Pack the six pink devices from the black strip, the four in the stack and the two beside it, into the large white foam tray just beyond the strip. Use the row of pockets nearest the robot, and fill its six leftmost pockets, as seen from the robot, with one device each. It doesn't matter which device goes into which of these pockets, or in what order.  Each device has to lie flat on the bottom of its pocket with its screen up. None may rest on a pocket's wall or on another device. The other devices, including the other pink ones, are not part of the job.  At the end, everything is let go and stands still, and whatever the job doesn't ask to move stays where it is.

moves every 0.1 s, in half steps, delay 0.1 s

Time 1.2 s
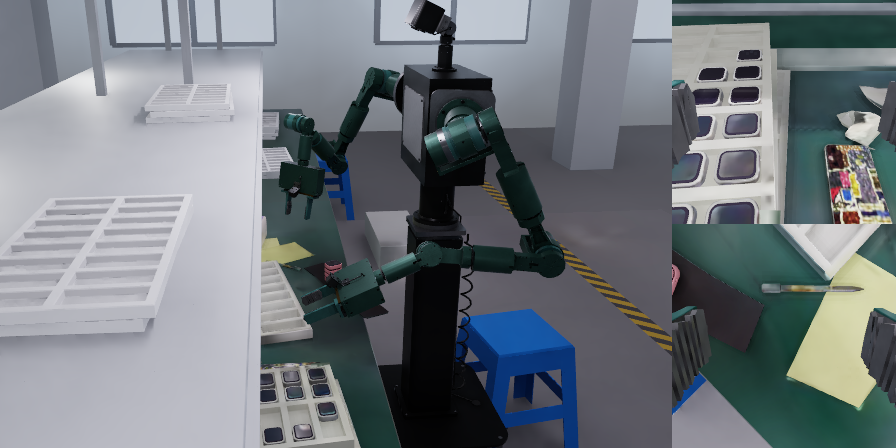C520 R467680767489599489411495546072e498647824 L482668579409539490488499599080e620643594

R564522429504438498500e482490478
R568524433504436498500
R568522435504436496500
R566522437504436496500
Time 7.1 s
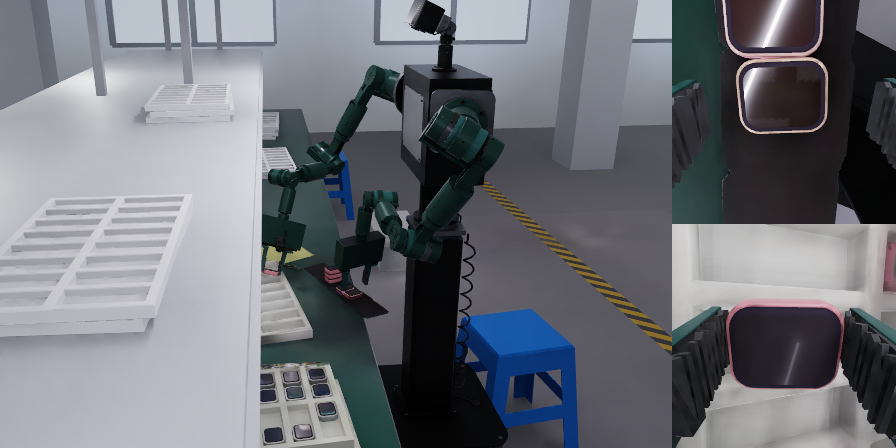C520 R445712727478590462410466473050e495646817 L512717714490598518585499553070e541648635

hold
R500508502 L498500502
R500514504500498500490 L496502502500498500500
R496524502 L494508503500496500500
R492530499502500500490 L491512505e472488501
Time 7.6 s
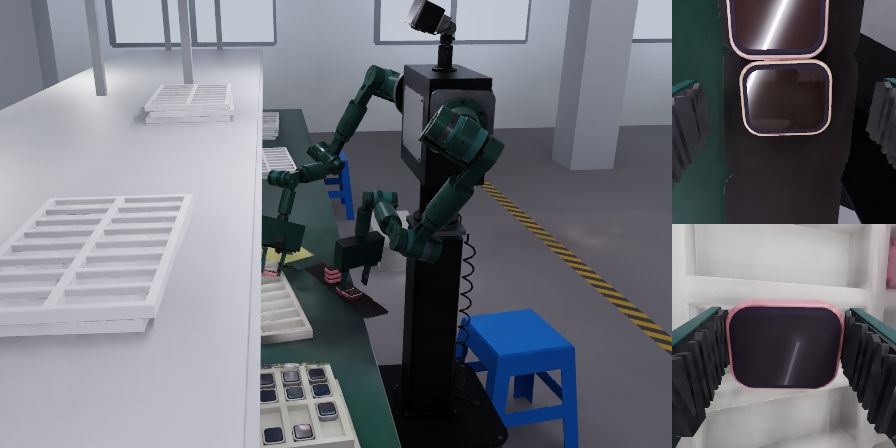C520 R445714727478590462410466473050e495646817 L512717714489598518584499554070e541647635

R496520502506502501490 L496514504e466488496
R495508507510502499490 L496518500
R495510506516504498490 L498516500
R496512500520506498490 L500514500
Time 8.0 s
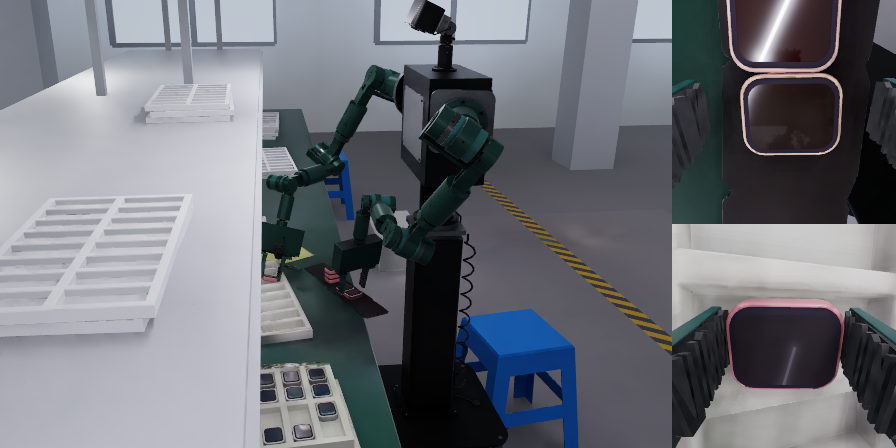C520 R444718728478592468409469472050e495646813 L510720715489598518584499555070e537646634

R498514496520506500490 L500512500e480492498
R497512494518504500490 L500510500e474490497
R496510496516504500490 L496508498
R496506496512504499490 L498506500
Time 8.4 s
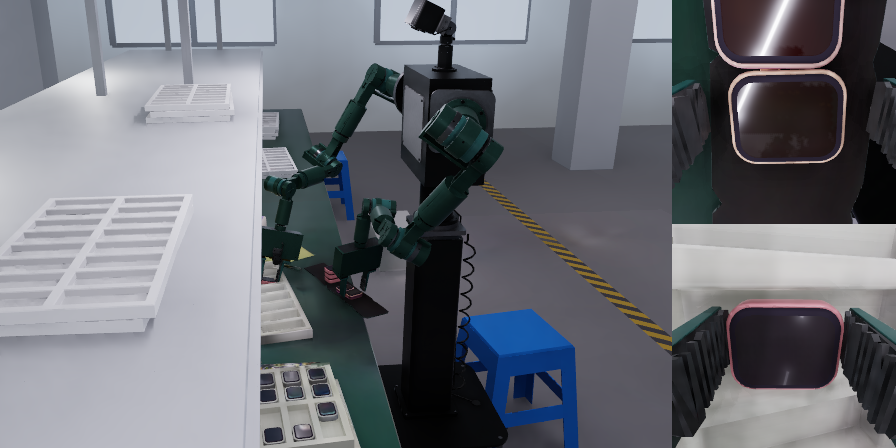C520 R443721728477596482408473472050e493644803 L511723715489598518584499554070e534645634

R500502496
Le490496501
Le490496501
hold
